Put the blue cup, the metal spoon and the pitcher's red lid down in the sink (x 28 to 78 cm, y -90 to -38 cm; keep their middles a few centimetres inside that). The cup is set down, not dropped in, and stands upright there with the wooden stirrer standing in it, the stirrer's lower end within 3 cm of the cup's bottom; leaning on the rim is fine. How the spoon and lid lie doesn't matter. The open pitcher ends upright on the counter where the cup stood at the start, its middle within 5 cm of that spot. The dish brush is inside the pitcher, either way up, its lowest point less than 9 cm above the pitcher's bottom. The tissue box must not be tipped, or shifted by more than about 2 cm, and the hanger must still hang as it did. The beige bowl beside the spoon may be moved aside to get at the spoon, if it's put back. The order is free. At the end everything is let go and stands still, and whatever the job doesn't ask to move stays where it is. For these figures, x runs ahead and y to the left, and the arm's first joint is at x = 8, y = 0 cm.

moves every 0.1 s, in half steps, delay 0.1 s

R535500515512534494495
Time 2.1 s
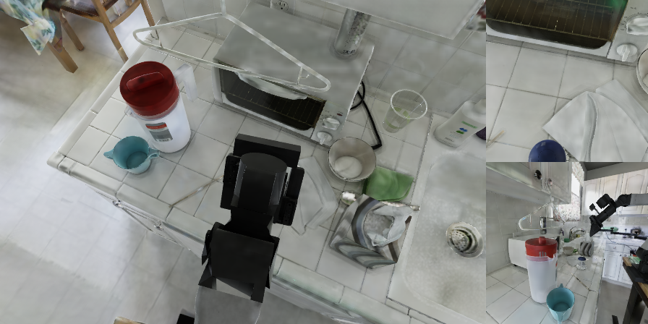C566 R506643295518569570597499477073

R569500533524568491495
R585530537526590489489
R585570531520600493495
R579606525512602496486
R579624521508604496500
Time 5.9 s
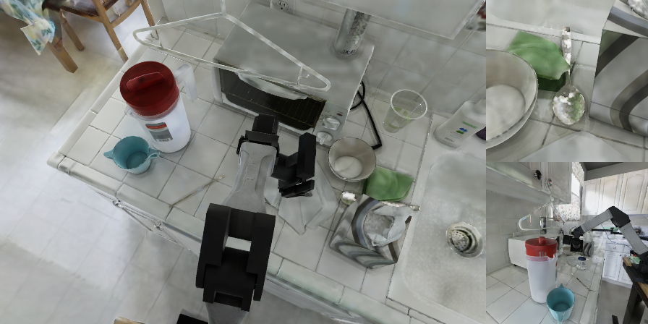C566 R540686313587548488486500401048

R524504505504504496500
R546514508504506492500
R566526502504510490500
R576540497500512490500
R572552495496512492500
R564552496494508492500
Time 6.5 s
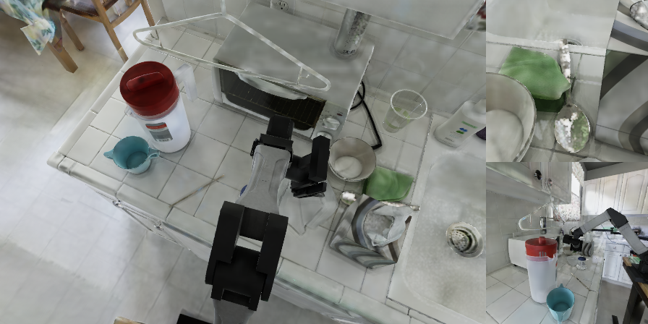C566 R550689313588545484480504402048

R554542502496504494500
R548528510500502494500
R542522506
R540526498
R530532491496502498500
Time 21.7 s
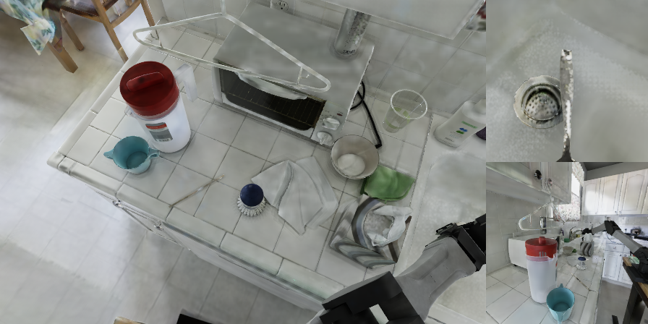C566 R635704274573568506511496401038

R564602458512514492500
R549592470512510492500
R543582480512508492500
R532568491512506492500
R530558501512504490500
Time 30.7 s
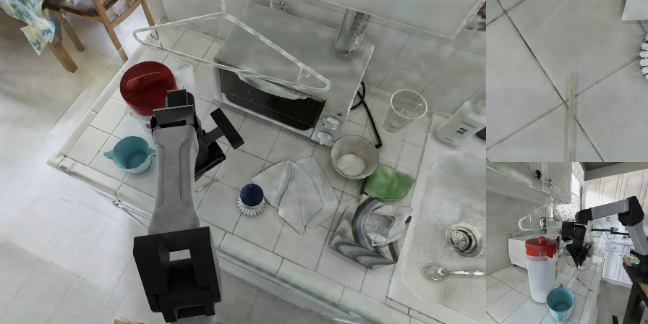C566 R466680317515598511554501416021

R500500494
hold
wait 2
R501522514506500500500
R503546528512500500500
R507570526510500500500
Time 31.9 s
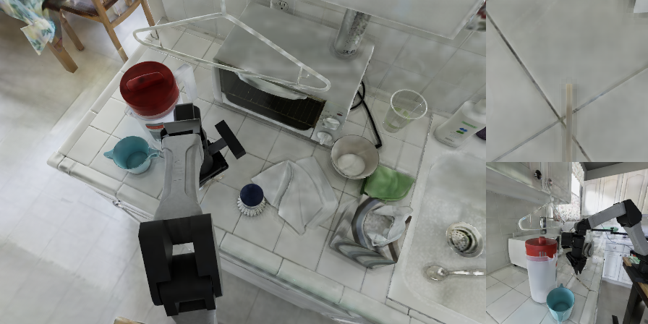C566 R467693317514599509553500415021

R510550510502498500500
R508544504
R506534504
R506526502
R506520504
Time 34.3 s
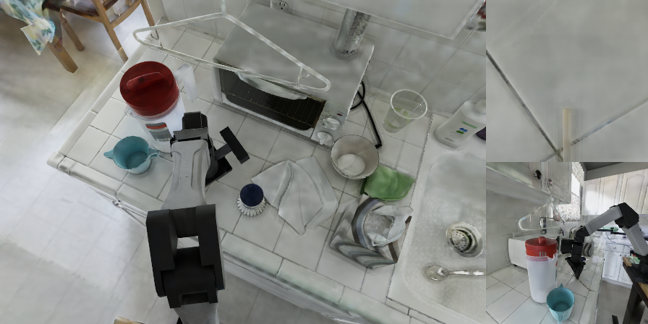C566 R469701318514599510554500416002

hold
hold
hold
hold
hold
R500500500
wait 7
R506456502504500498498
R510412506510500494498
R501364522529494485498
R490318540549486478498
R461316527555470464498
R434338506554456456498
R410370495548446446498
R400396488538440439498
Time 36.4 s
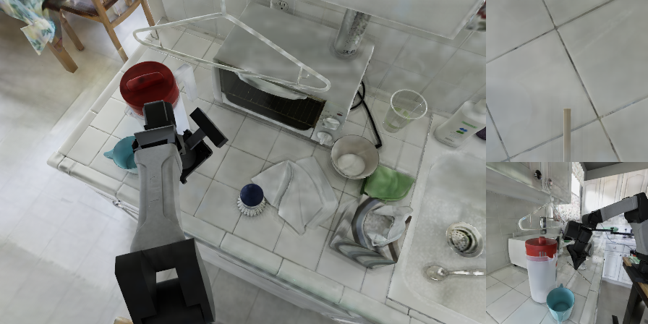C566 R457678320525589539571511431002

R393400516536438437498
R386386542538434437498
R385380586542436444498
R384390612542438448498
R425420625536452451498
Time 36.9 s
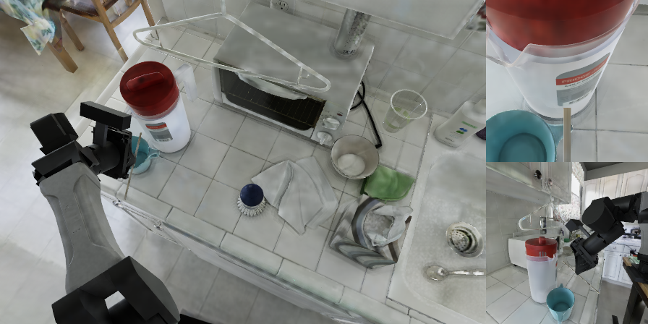C566 R429666326525570567594498467002

R463442629530462457498
R500454612523478465498
R512454595519488475498
R520452559515494483498
R519452531510498488498
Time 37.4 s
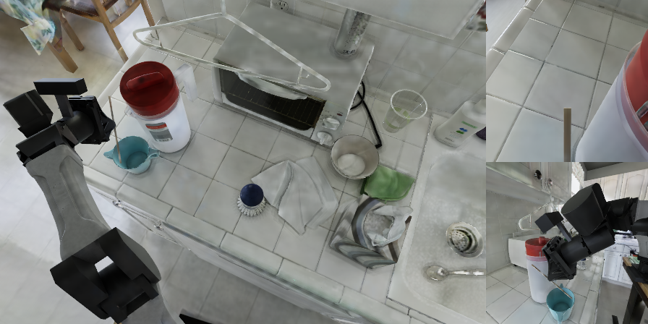C566 R418664347520556581598484487002

R518456509508500492498
R514458505506500494498
R514460505506502496498
R516462503506502494498
R514464503506502496498
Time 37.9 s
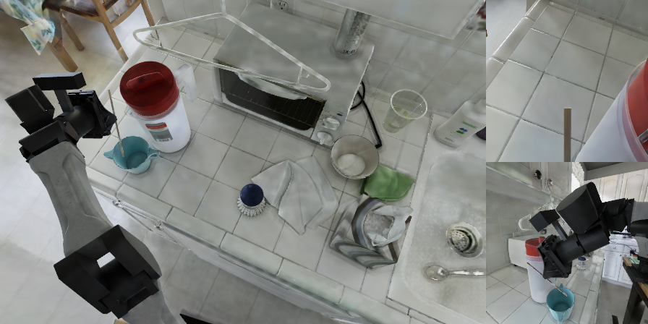C566 R419662349520554582598481489002

R512470500
R508472500
R508476500
R506482498
R506488496
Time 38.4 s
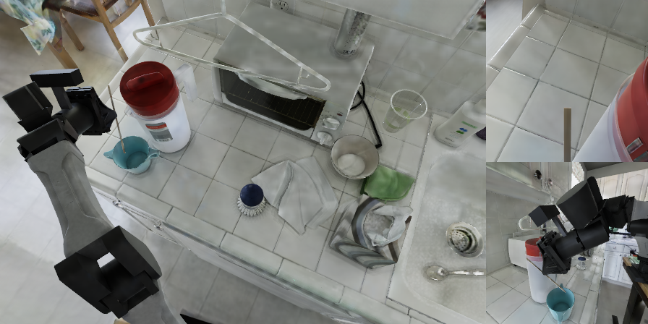C566 R420660350521552583597480488002

R502488496
R500488494
R500490494
R500492496
R500500496
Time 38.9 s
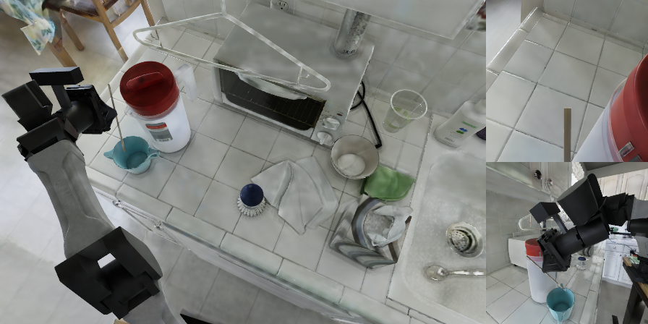C566 R420658350521551584597480487002

R500508496
R500512496
R500510496
R500510498
R500510498
R500510498
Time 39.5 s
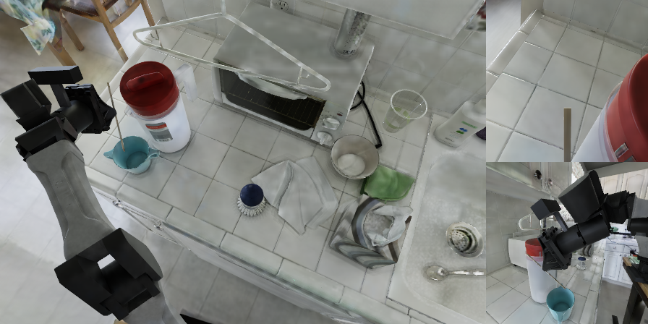C566 R420657350521551583597480487002

R498508500
R498508500
R496528506496500502498
R492550510496500504498
R492574512492500504498
R491598514490500504498
R489606518492500504498
R487614520494500504498
R487616518494500504498
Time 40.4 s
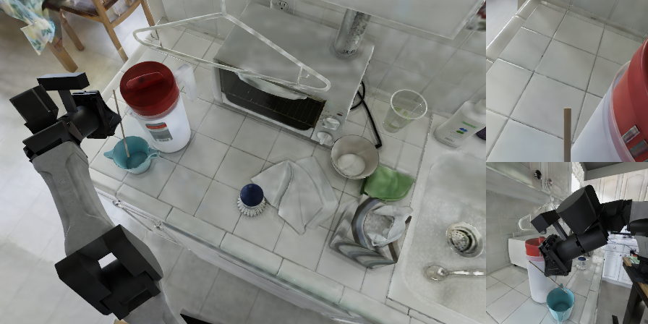C566 R422664349522554581597478488002

R485612513494498504498
R488598510496498504498
R488588510496498504498
R488568512498498506498
R485552515500500506498
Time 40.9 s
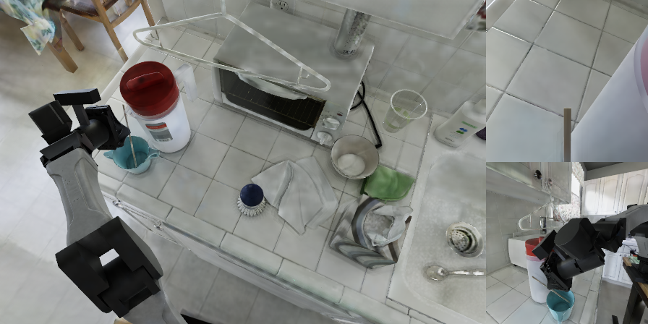C566 R423676347524557579596475489002

R485546515500500506498
R485544515500500506498
R485546515500500506517
R485546515500500506517
R488540512500498506516
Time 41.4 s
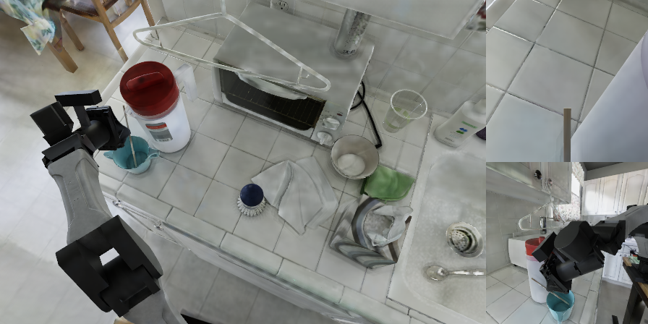C566 R422678348523557579596476488013

R492524508
R496502508
R498494504
hold
R502498496
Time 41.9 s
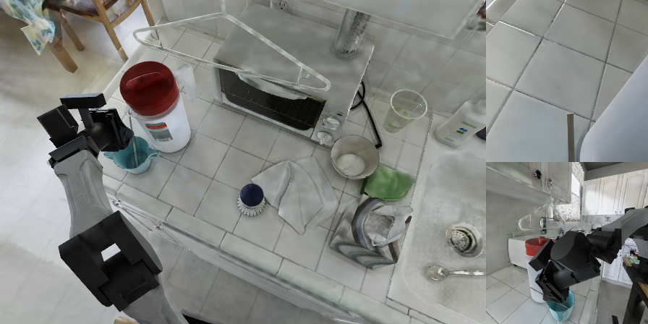C566 R421683350521557579597479489020

R502500496
R502498496
R502496496
R502496496
R502496498
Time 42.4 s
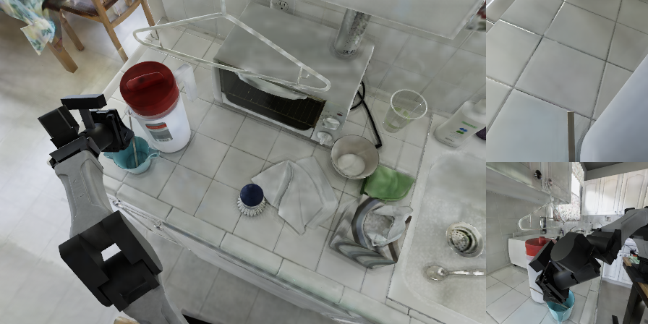C566 R421684350521558579597479489020

R500490500
R500490500
R500490500
R500490500
R500490500
R500492500
R500490500
R500492500
R500492500
R500492500
R500492500
R500492500
R500492500
R500492500
R500492500
R500492500
R500494500
R500496500
hold
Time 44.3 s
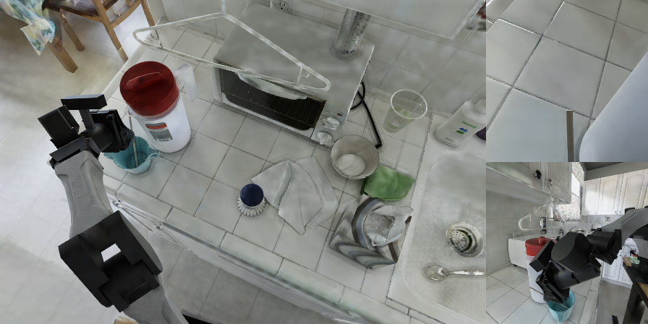C566 R421683349521557579597479489020

hold
hold
R496454488506510512500
R491406476513520525500
R490400450514536543504
R491408430514550555500
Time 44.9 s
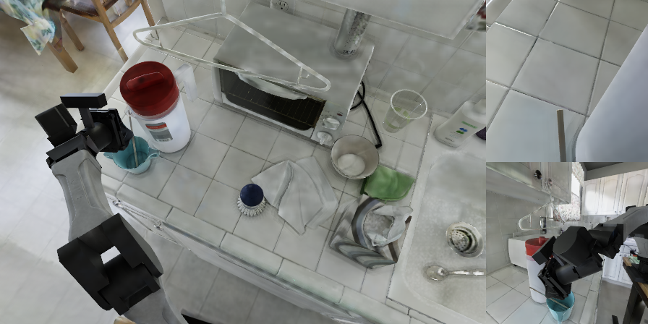C566 R421675347522558579598488482021

R496454404508560562511
R506512382496566562508
R519566373482564551500
R527584373476562541500
R528580393479550525500
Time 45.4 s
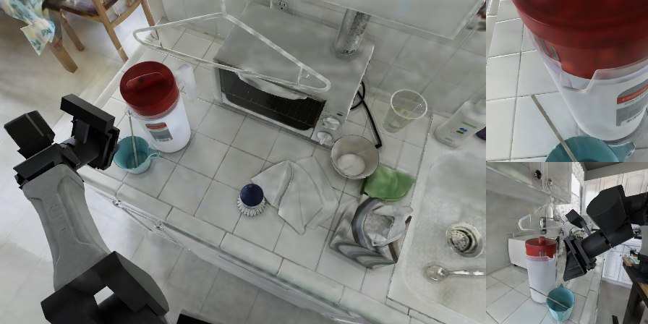C566 R421665330524563574585522453033

R523564411481538515500
R512540446490524510500
R505526470496514506500
R503520484498508502500
R500520488
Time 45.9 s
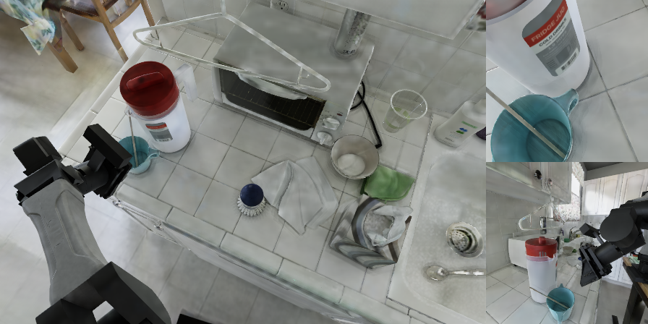C566 R424671318531571563573525436032

R500520490
R500522490
R500520490
R500514494
R500508498
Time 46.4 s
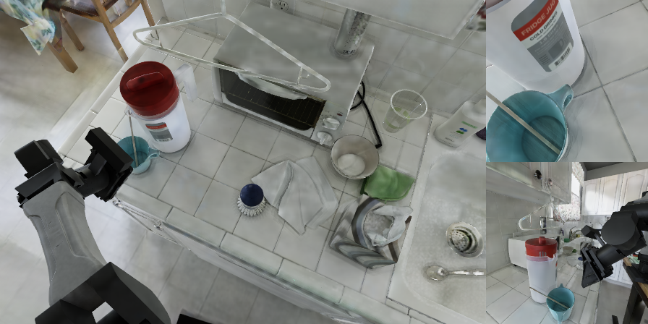C566 R424673316532572562572525435032

R502506502
R502506502
R502506502
R502506502
R502506502
R502506502
R502506500
R502506502
R502506500
R500506500
R500506500
R500504500
R500504500
R500504500
R500504500
R498504500
R503512522500502500500
R506520544504504502500
R510528562506506504500
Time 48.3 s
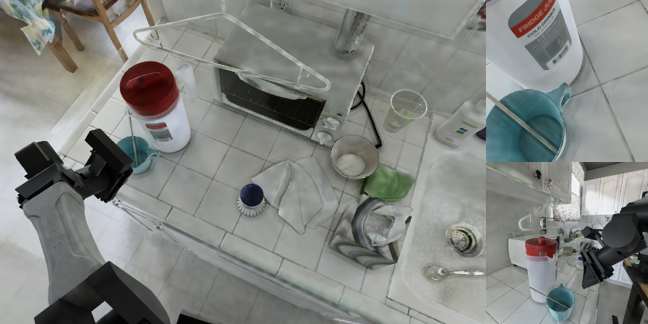C566 R424675316533572561572523434032

R509526576510506506500
R511522576512504508500
R505520570512500508500
R500516560512498508500
R500518552510498508500
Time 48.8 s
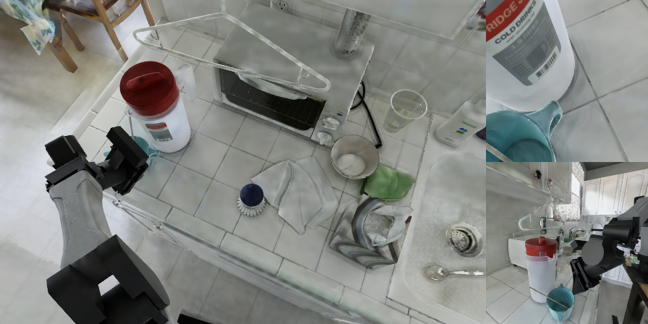C566 R430686325537572559569521431032

R502522540506498506500
R507526532502498504500
R503520522
R499512518
R495502514502496506500
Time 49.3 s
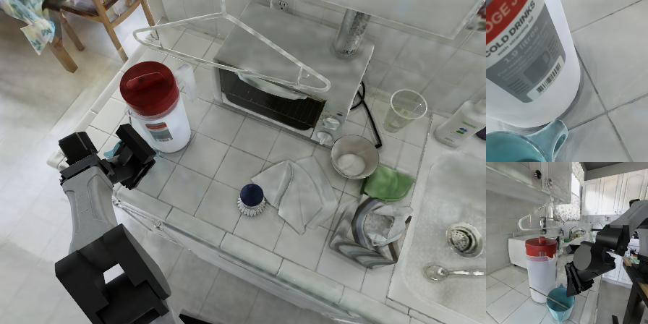C566 R432690328538571559568522430032

R493498514502496506500
R494498512502496506500
R494498512502498506500
R494498510502498506467
R496498508500498504467
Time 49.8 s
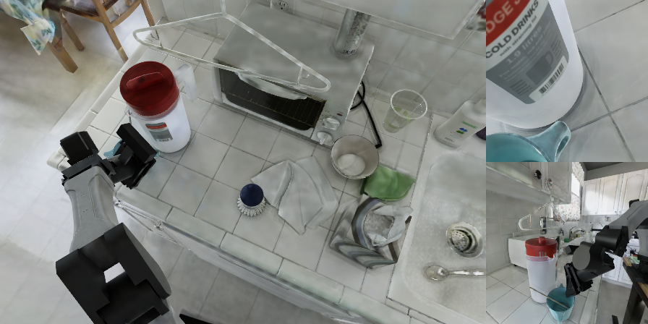C566 R431690330537571560569523431018

R496498504500498504482
hold
hold
hold
hold
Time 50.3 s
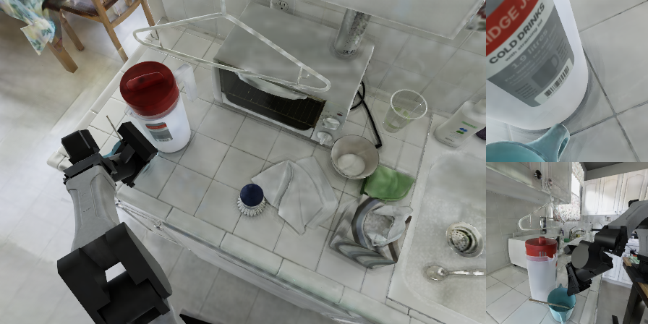C566 R431690330535571561569524432003

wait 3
R498460498502498502497
R496418498502496502497
R492358500514486509497
R486298503527476515497
R517304471528466511497
R551336434524460505497
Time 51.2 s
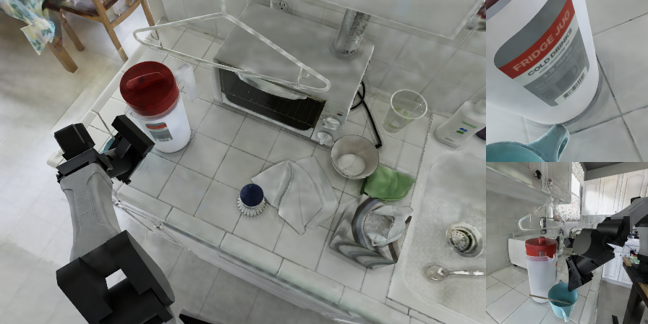C566 R429679329528572564574527438003

R592408399510460494497
R610466392499462486497
R621480415496472488497
R627468435500480490497
R631444463508490494497
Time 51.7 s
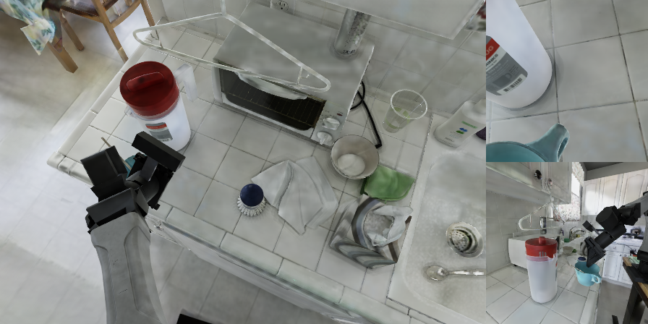C566 R451669309517574565585522453003

R635434475512498496497
R639434483510504496497
R641444483506508494497
R643446483502512492497
R643444479500514492497
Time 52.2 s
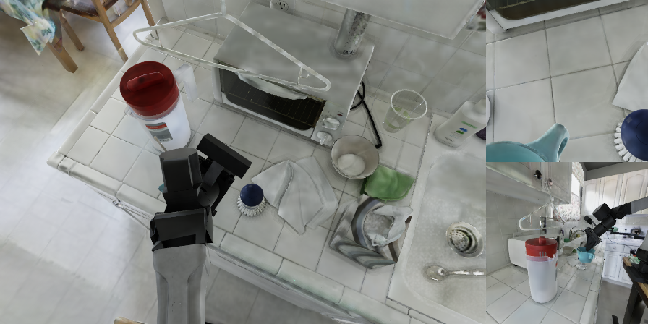C566 R482661305522572566582522448003

R643434479502516494497
R645416485506516494497
R646412492508518492497
R646420494506520492497
R644438493502520492497
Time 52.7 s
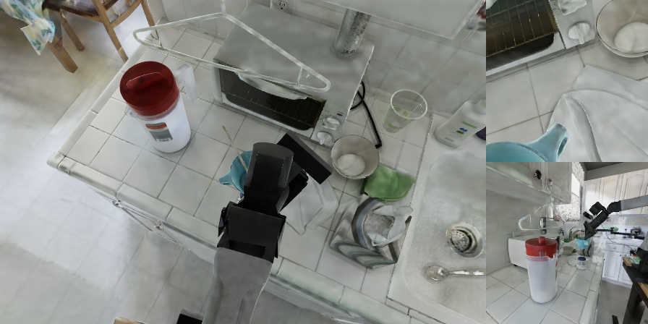C566 R515651302535571562572521434003

R643454489498520494497
R643458487496522496497
R643456489498524496497
R642456493500524494497
R642460493500524494497
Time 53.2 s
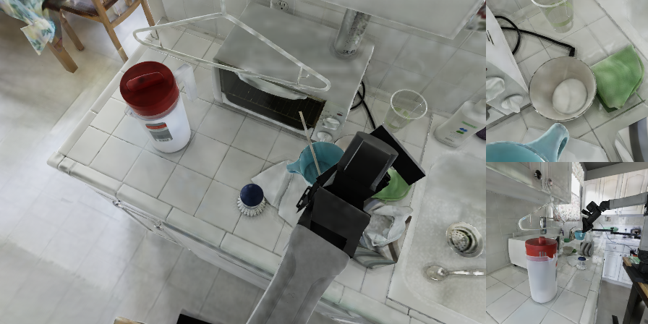C566 R548644302548569554559520422003

R640462493500524496497
R640462495498524496497
R612466496500520496497
R584470495500516496497
R536480491498510500497
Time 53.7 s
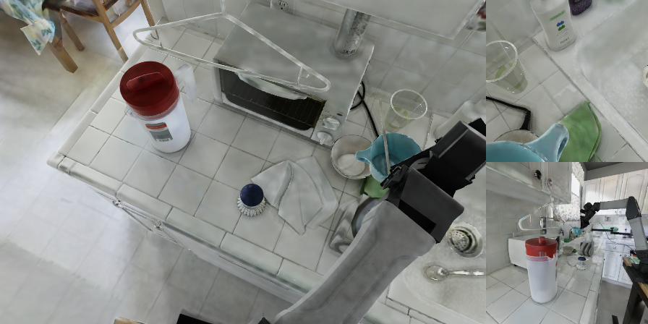C566 R580640302558567546546520413003

R508482492496506500497
R494484492
R492484494
R496484494
R496484496
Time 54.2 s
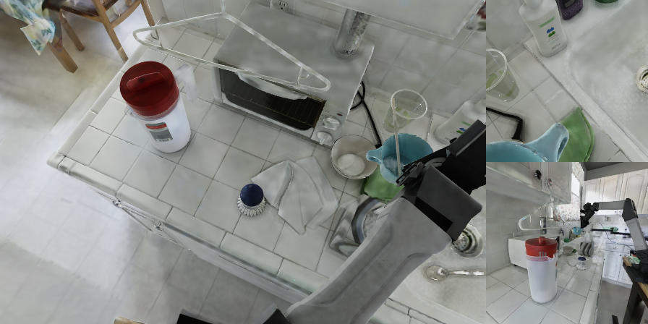C566 R582639302558568545544520413003

R500486496
R500488496
R500492498
hold
hold
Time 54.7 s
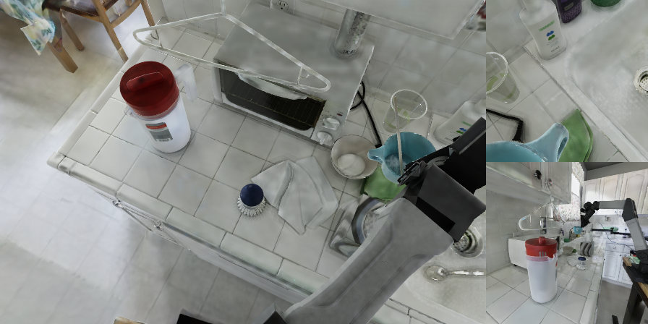C566 R582637301559567544544519412003

hold
hold
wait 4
R532504503504506494497
R566510504508514488497
R608538500509522486497
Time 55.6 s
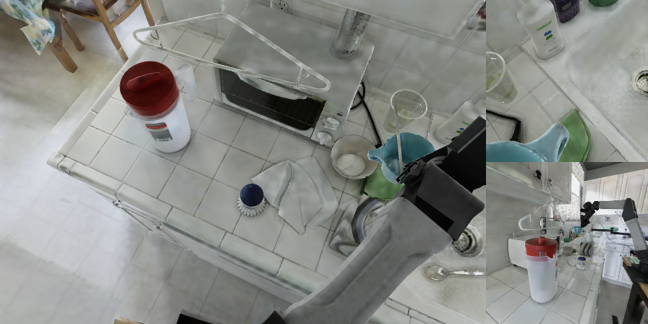C566 R583638301560567543543518412003

R642562495509530486497
R665580484509536486497
R673580479509540484497
R663578474511540482497
R657572474515540481497
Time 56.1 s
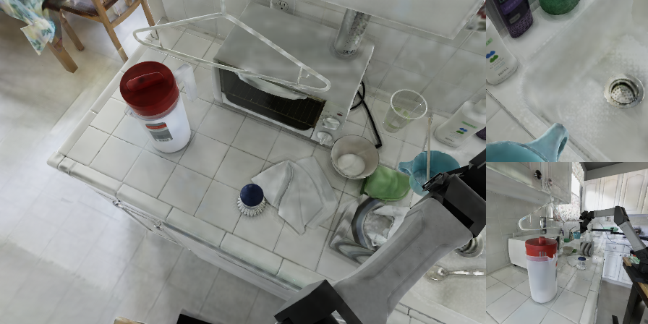C566 R605657298568567531528516405003

R641580465515540483497
R634588457515540485497
R612604444512538490497
R596616438510536494497
R582622439510526498497
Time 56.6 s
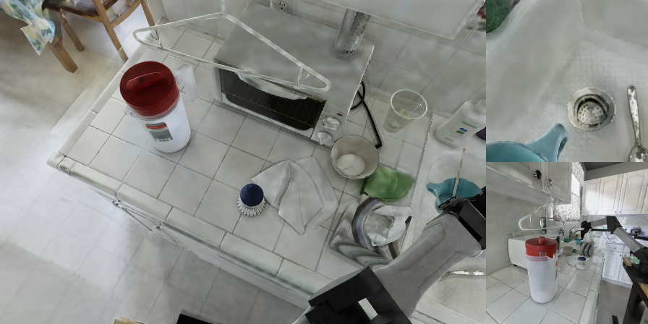C566 R628683289574566513503516401003

R574626445510518500497
R562628454510504502497
R551624464512494502497
R541618472512488502497
R537610477512484500497
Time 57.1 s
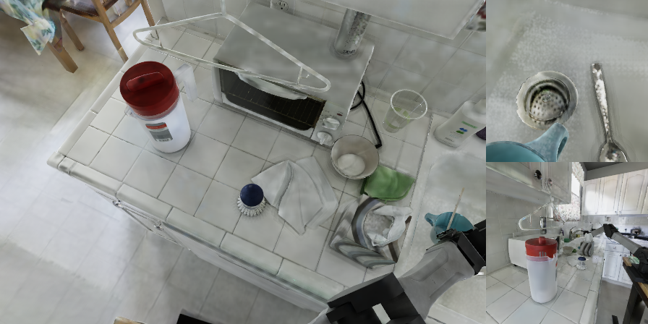C566 R635710277570571507494516401003

R535590487512484496497
R532574495510486494497
R526562503508488492497
R524556509508490490497
R522546511508492490497
